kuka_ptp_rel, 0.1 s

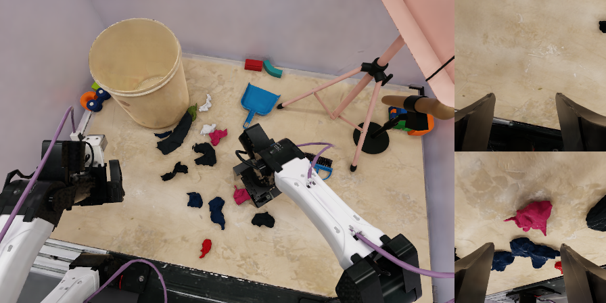R joints 39 117 93 -63 -2 88, 283 -18 67, 2 6 -100, -75 -65 -5, 70. L joints 9 62 49 -57 -4 -5, 198 338 118, 34 10 -94, 26 -97 -1, 65. Camera 147 10 755, 32 6 -94, 19 -98 0

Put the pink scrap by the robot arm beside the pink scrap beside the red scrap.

R: PTP_REL {A1 0.14, A2 0.28, A3 0.31, A4 -0.06, A5 0.01, A6 0.26}
R: GRIP(71.2)
L: PTP_REL {A1 1.15, A2 -0.25, A3 -0.10, A4 -0.15, A5 0.32, A6 0.45}
L: GRIP(65.7)
